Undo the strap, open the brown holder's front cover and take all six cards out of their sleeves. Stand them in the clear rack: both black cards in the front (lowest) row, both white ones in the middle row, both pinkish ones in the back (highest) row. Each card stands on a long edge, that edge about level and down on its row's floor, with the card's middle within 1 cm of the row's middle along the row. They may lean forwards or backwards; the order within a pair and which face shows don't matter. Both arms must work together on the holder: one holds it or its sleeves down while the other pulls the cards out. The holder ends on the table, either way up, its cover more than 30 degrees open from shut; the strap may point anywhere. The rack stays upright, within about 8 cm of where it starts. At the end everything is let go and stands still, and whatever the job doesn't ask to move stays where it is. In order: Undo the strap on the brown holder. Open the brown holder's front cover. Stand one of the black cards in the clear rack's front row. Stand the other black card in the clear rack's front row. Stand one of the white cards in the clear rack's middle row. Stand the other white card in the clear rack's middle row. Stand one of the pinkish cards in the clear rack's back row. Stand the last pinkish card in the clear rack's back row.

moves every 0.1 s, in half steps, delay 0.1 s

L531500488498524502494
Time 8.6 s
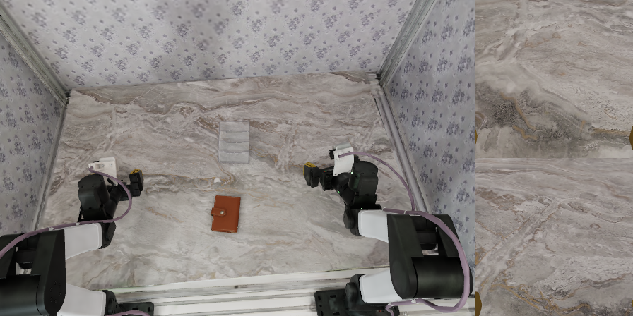C562 R560708360475546585596505526093 L411712351491550586600502509093

L559500475494546506494
L586498464492568508491
L600488461494578508494
L608486460496586508491
L611494454492588508493
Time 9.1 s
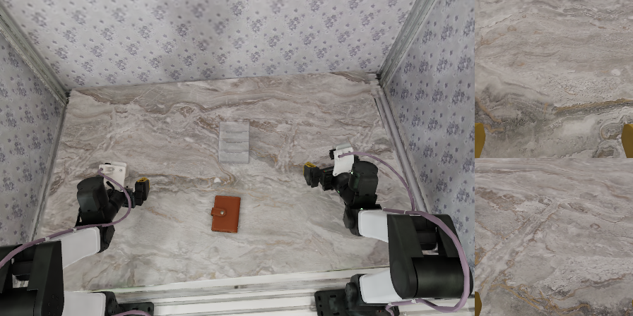C562 R560708360475546585596505526093 L421713346512554583598505482082

L613496452492590508490
L612486456494590506493
L616474460498592504491
L618470460498592504494
L617476452496592504491
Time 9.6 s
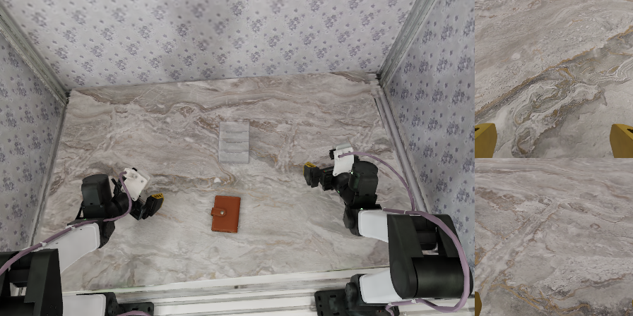C562 R560708360475546585596505526093 L440714338549562561574507433066

L613484446492592504493
L609494440488590503490
L606498433484590503493
L604496431484588501491
L600492429484588501494
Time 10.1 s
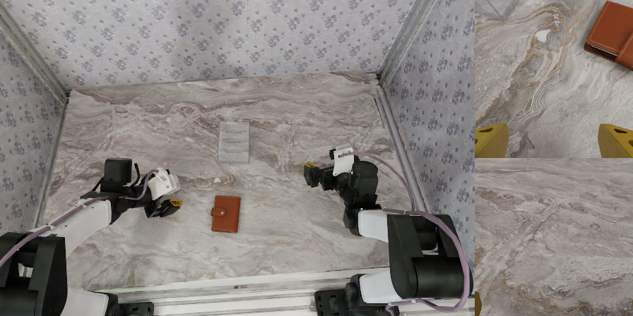C562 R560708360475546585596505526093 L459712333568568526529507405051

L598492427482586501491
L594490423480586501493
L563490435482560499500
L531488446484536495500
L508488456484518495500
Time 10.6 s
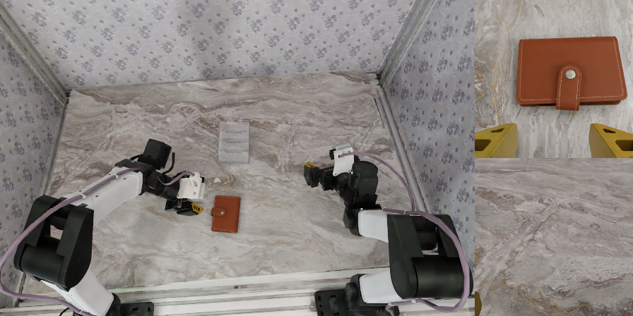C562 R560708360475546585596505526093 L474713327569572495487505401043

L508486468486510493500
L507484476486506491500
L509484482488504491500
L507486486490504493500
L507490490492502496500
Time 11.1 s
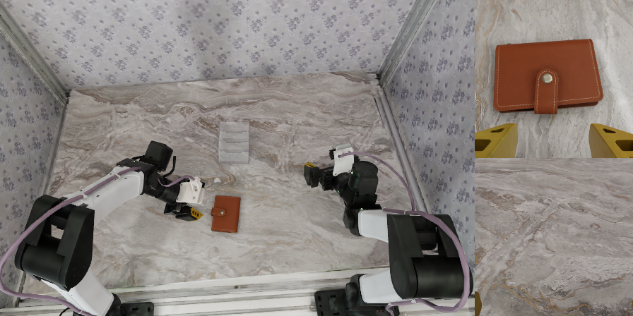C562 R560708360475546585596505526093 L474712323569571488482501402043

L502496492494502498500
L500502494
hold
hold
hold
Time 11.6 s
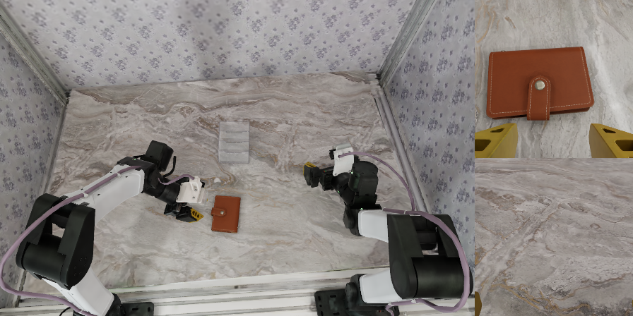C562 R560708360475546585596505526093 L475711322570570485481498402043

hold
L516512507
L530524510502498502500
L545534512
L553536519506494502500
L543534522508492502500
L533534524508492502500
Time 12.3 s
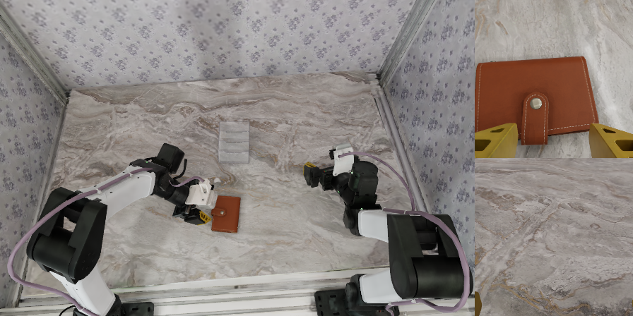C562 R560708360475546585596505526093 L481715321570569482480495402043

L519534521508492504500
L511536517506492504500
L507534514508494504495
L503536510508496504495
L502532506506496506500
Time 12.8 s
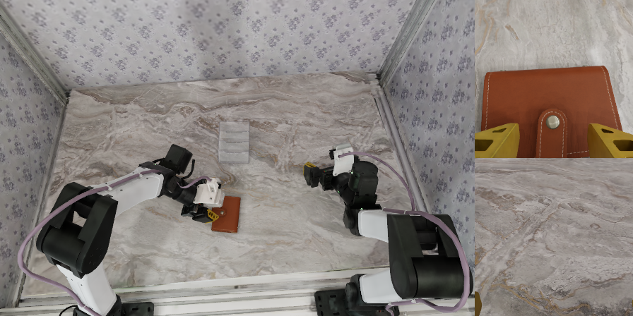C562 R560708360475546585596505526093 L484719324571569484482497402039

L498528502504496506500
L498524500504496506500
L496522500504496506500
L496522498504496506500
L496522498504496506500
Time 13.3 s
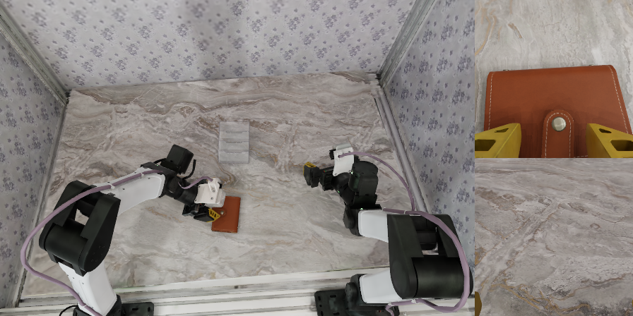C562 R560708360475546585596505526093 L485720324571569485482497402038

L498518500504498504500
L500508504
L500504506
hold
hold
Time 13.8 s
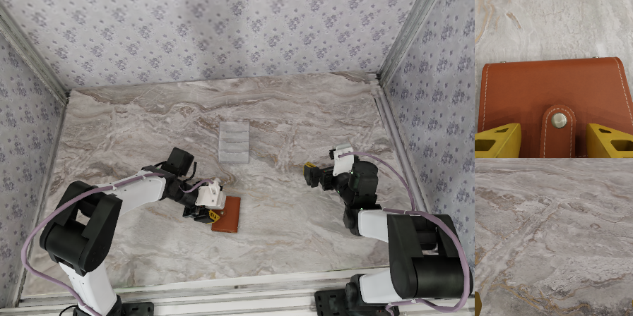C562 R560708360475546585596505526093 L485722324569571487483499401038

hold
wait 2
L500500498498500500495
L500500498498500500495
L500500496498500500490
L500500496498500500490
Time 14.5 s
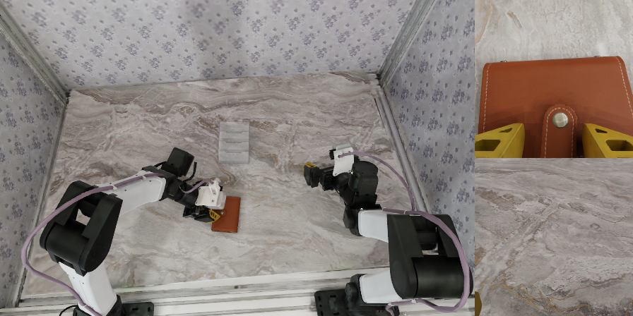C562 R560708360475546585596505526093 L485723324569571488483499401033

L500500496498500500490
L498500498498500500490
L498500498498500502490
L498500498500500502490
L500500500500500500495
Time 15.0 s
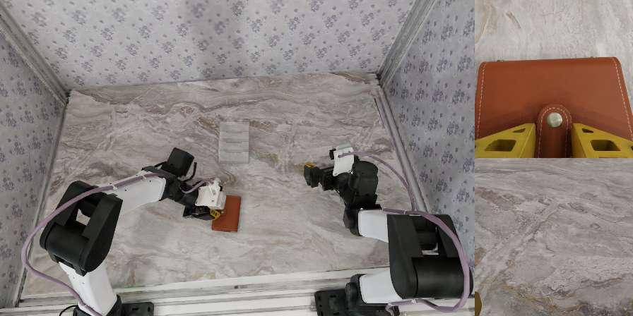C562 R560708360475546585596505526093 L485723324570571487483499401021

L500500500500500500495
L500500500500500500495
L500500500500500500505
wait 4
L500492500
L500484500
R473502477500496498500 L500476500
R444504453498492498500 L500470500
R423502436498490498491 L498470498500488500500
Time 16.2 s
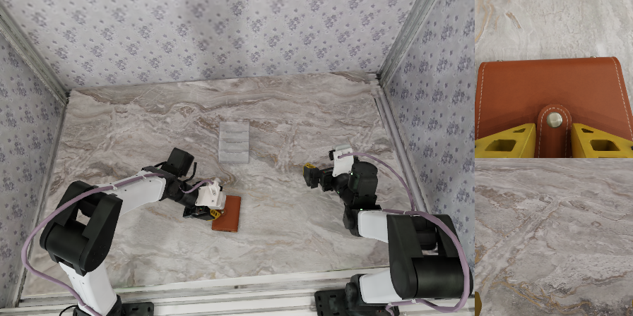C562 R558710358474547584596505527093 L485723324570571487483499401020

R419492434502490498491 L496468496500476500500
R427494436500496498491 L494470494500466500500
R433502436498498498495 L498470500504460498500
R433504436496500498493 L501470512508456498500
R437506437496502496495 L503470518510454497500
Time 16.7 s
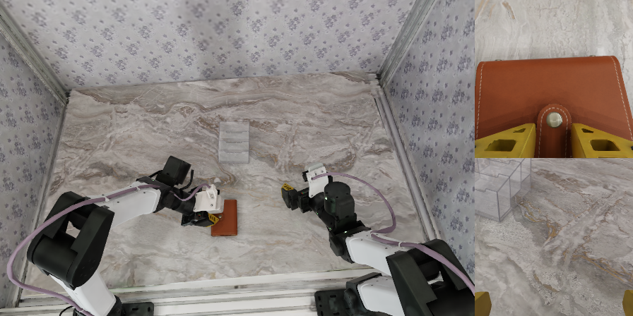C562 R536709342462548579591503541079 L483722319569572495499494400020

R439508437496502496493 L501470524510454497500
R443508437496504496495 L501470526512452497500
R445510439496506496493 L498470530512450497500
R445508439498506496495 L496470530514450499500
R447506441498508496493 L496474534514456499500
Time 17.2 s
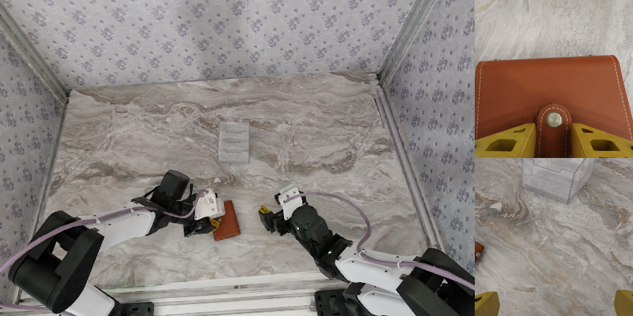C562 R519711326456551574586502551068 L483722317567573511523494403020

R445502447498508498495 L496480536514462497500
R438500451500508498493 L498486536514472497500
R432494454500508498495 L496494536514478497500
R428492452502506500493 L494498536514484499500
R431492450502506500495 L492502534514486501500
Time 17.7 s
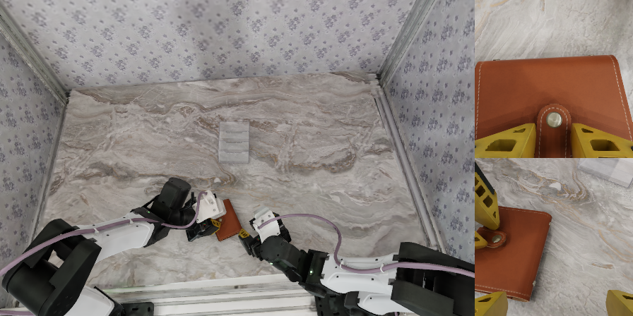C562 R505713312452553570583500556059 L483722317567572518533494406020

R459494472502510500500 L492502532512488501500
R484494493502512500500 L492500530512488501500
R505494510502514500500 L493500528510490503500
R505494512502512498500 L493500526510490503500
R501494510504510498500 L493500526510490503500
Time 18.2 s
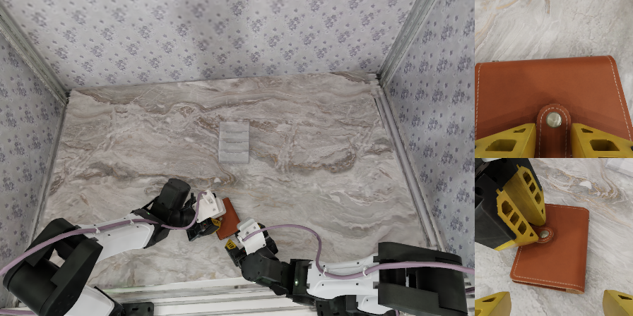C562 R498713306452554569583500556056 L484722318567571520534494406020

R499492510504508500500 L493500526510490503500
R500494508502506500500 L493500524510492503500
R500496504 L493500522510492503500
L495500522510494503500
L495500520508494502500
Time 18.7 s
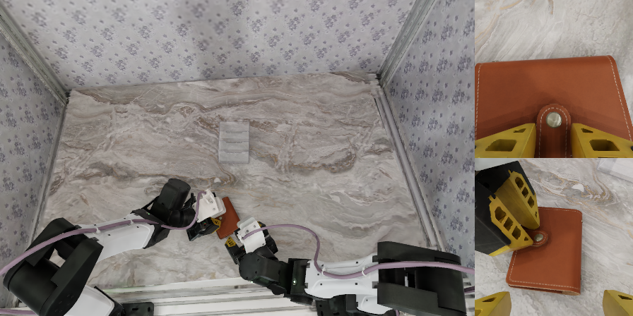C562 R498712308455553572585500553056 L484722318567571521535495406020

L495500518508494502500
L495500518508494502500
L495500518508494502500
L495500518508496502500
L495500518508496502500
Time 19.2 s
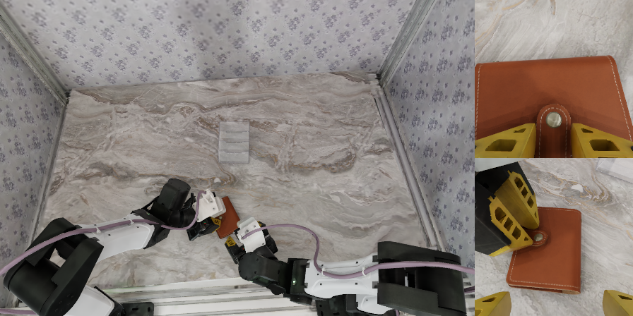C562 R498712308455553572585499553056 L484722318567571522536495407020

L495500516508496502500
L495500516508496502500
L495500516508496502500
L495500516508496502500
L495500514506496502500
L495500512506496502500
L496500508
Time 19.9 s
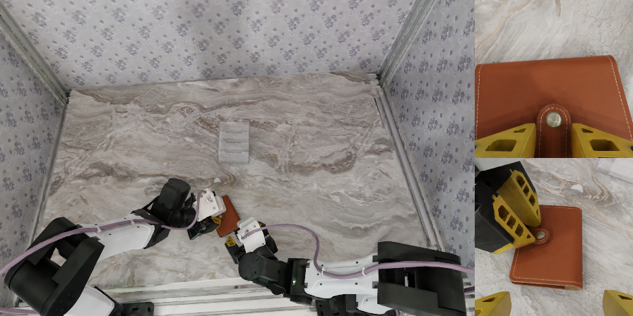C562 R498712308455553572585499553056 L483723320566571524537497407020

L496500506
L496500506
L496500506
L496500506
L496500506
L496500506
L498500506
L498500504
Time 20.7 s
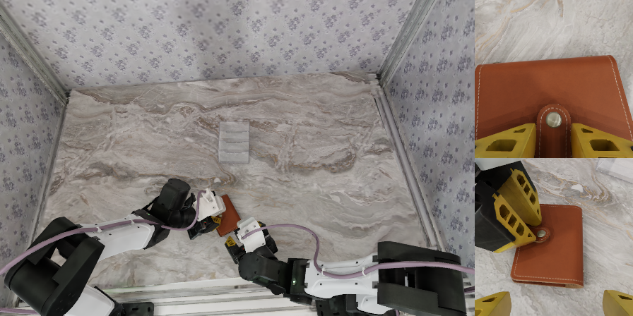C562 R498712308455553572585499553056 L483723320566571525537498407020

L498500504
L498500504
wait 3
R495510510500500500485
R491518520500498500485
R486524529500498502477
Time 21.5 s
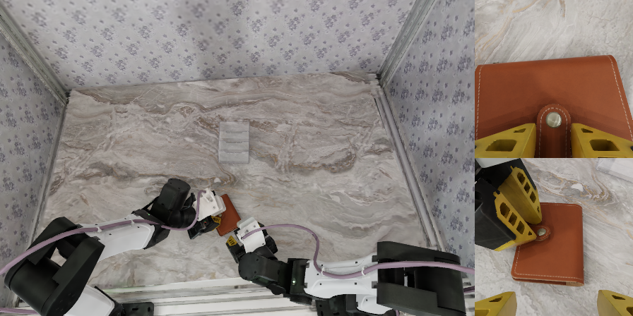C562 R498714308456554572585499553045 L483723320566571525537498407020

R480518535502498506484
R474512537503496510477
R470508536505494510484
R468506534505494512480
R468504532505494512488
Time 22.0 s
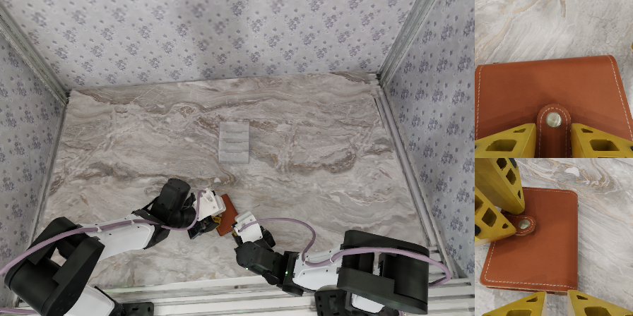C562 R498722315458557571585496553001 L483723320566571525537498407020

R473502525505494512500
R477502519505496512500
R483508515502496508500
R489514511 L502500494
R500522504498496498500 L502500494
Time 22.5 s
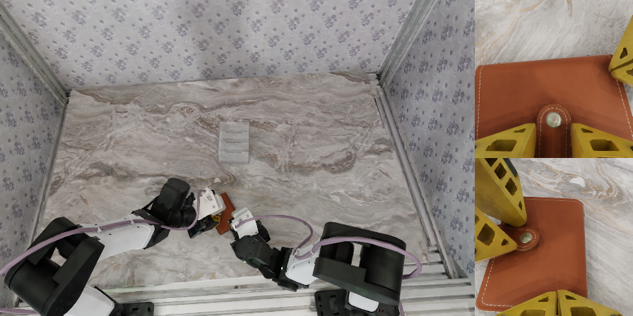C562 R494722318455553572584499554000 L483723321565571527539500408020

R508528496494496494500 L502500494
R510528495494496492500 L502500494
R512528495494496492500 L502500494
R512528495494496492500 L502498494500504492500
R512528495494496492500 L502498494505504486500
R512528495494496492500 L502496494509504478500
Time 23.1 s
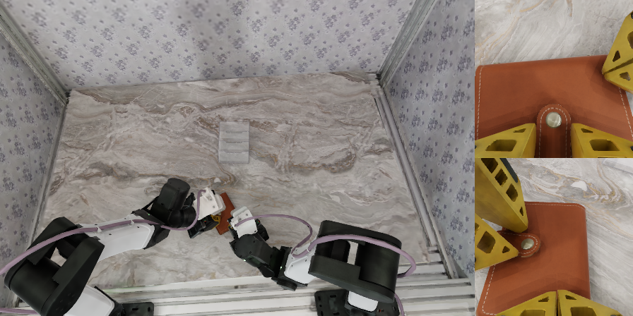C562 R494722318454552572584500554000 L483723321566570528539500408020

R512528495494498492500 L502494494509504474500
R512528495495498490500 L502492494509504472500
R514528495495498490500 L502492494509504472500
R514528495495498490500 L502492494509504472500
R514526493495498490500 L502490494509504472500
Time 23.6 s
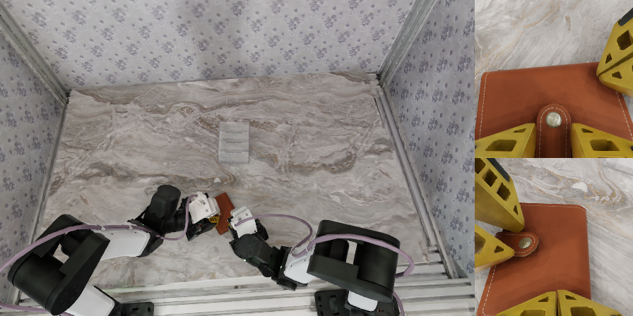C562 R493722319454552572584500554000 L482722321574558533539502408020

R514526493495498490500 L502488494509502472500
R514526493495498490500 L502488494509502472500
R514526493495498490500 L502486494509502472500
R514526493495498490500 L500484494509504472500
R514526493495498490500 L498482492509504472500
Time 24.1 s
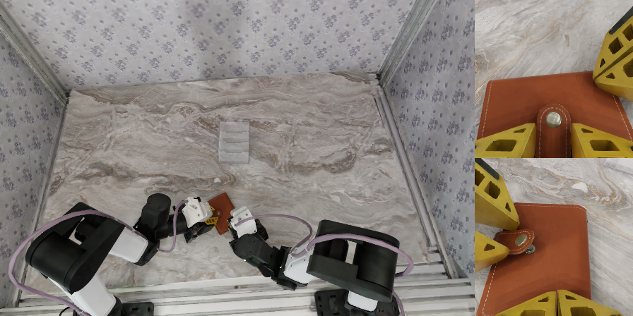C562 R493722319454551572584500554000 L482721321582544537539504408020

R514526493495498490500 L498480492510504470500
R514526493495498490500 L498480492507504476500
R514526493495498490500 L500480494503504484500
R514526493495498490500 L500482494501504490500
R514526493495498490500 L500484494498502492500
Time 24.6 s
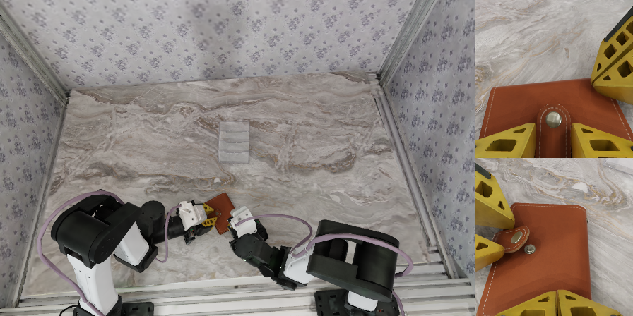C562 R493722319454551572584500554000 L482721321586533539539505408020

R514526493495498490500 L500484494498502492500
R514526493495498490500 L500484494498502492500
R516526493495498488500 L502484496498504492500
R516526493495498488500 L504484496500504492500
R516524495495500490500 L506486496500504494500
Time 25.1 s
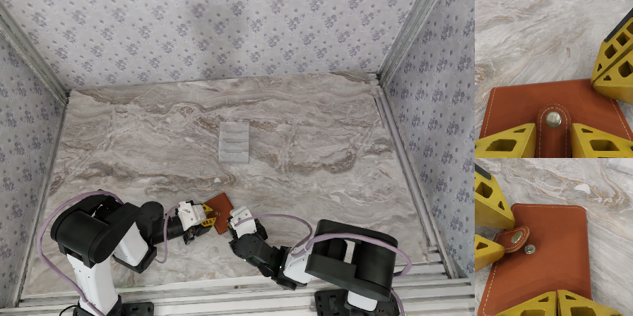C562 R493722319452551572584501555000 L481721321586533540540505409020

R516524493495500490500 L506486496500504494500
R516524493495500488500 L506488496500504494500
R516524493495500488500 L506490496500504494500
R516524493495500488500 L506490496
R516524493495500488500 L506492496
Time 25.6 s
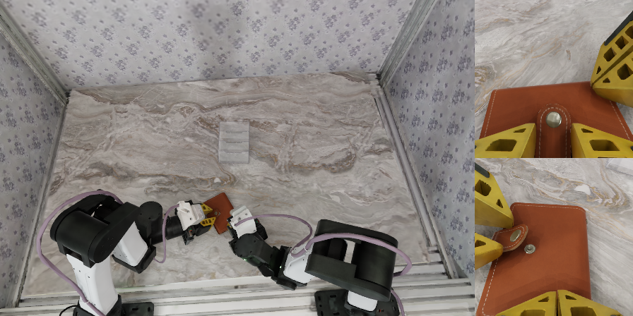C562 R493722319452551572584501555000 L481720321586532539540504409020

R516524493495500488500 L506492496
R516524493495500488500 L506492496
R516524493495498488500 L506494496
R516524493495498488500 L506494496
R516524493495498488500 L506494498
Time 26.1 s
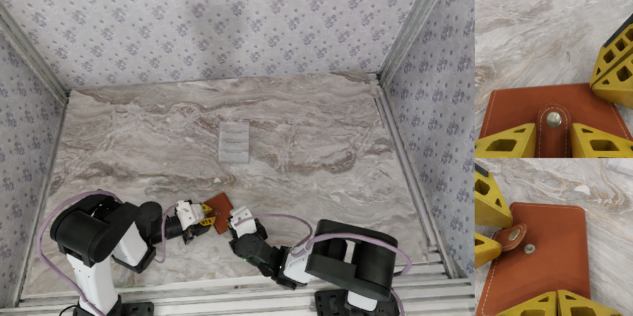C562 R493722319452551572584501555000 L481720321587531539541502409020

R516524493495498488500 L504494498
R516524493495500488500 L504494500
R516526493495500488500 L502496500
R516524493495500488500 L502496500
R516524493495498488500 L504496500
R516526493495498488500 L504496500
R516526493495498488500 L502496500
R516526493495498488500
R516526493495500488500
R516526493495500488500
R516526493495498488500
R516526493495498488500
R516526493495498488500
R516526493495500488500 L496496498502502500509
R516526493495500488500 L488494493
R516526493495500488500 L482492491
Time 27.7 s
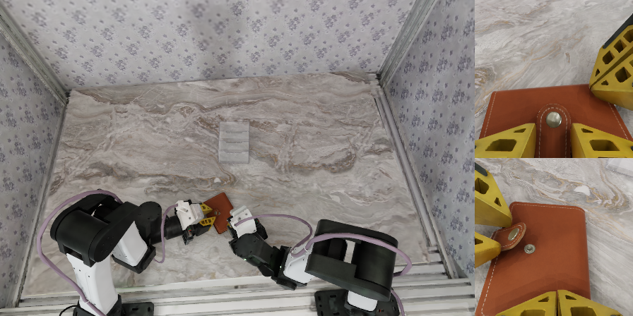C562 R493722319452550572584501555000 L481719320587530539540502408020

R516526493495500488500 L477492489
R516526493495498488500 L473492485
R518526493495500488500 L469496484
R518528491493500486500 L467504484498496504500
R520530491493500486500 L465512484496494506500
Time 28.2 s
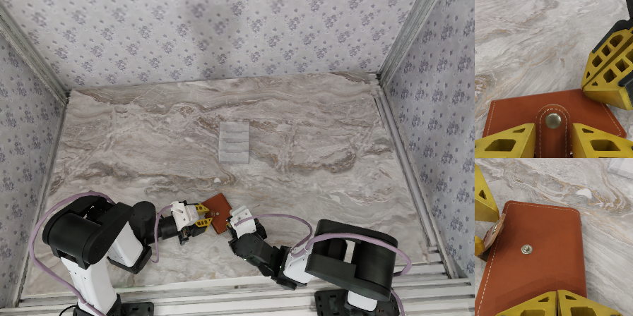C562 R492721319451550572583502555000 L479717319589527536537504407021

R522530493495500486500 L463518484496494508500
R524530493495502484500 L461520486496492508500
R526528495495502486500 L458522490496490508500
R524524497497502486500 L460532492494488508500
R524522495497502488500 L466536496491486510500
